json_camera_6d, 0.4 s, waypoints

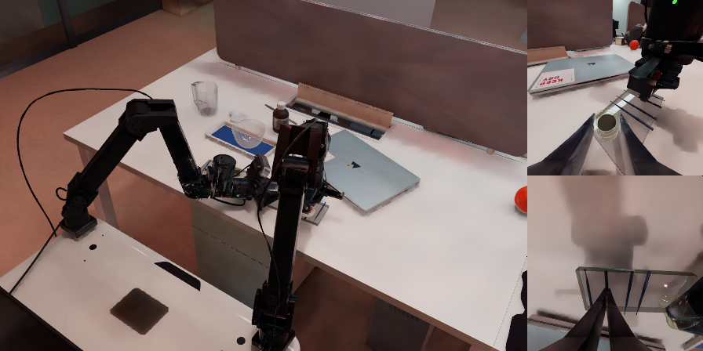R 125 88 1347, 1 77 64, -90 -28 35, 3. L 48 41 1385, 96 4 28, 20 62 -76, 35. Camera 940, 0 -78 -63
{"right": {"position": [0.125, 0.088, 1.347], "rotation": [-0.444, 0.572, -0.690, -0.896, -0.277, 0.346], "gripper": 0.003}, "left": {"position": [0.048, 0.041, 1.385], "rotation": [0.208, -0.785, -0.584, 0.196, 0.618, -0.761], "gripper": 0.035}}

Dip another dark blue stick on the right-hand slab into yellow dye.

{"right": {"position": [0.110, 0.041, 1.325], "rotation": [-0.658, 0.316, -0.683, -0.699, -0.594, 0.399], "gripper": 0.000}, "left": {"position": [0.048, 0.041, 1.385], "rotation": [0.206, -0.784, -0.585, 0.196, 0.619, -0.761], "gripper": 0.027}}
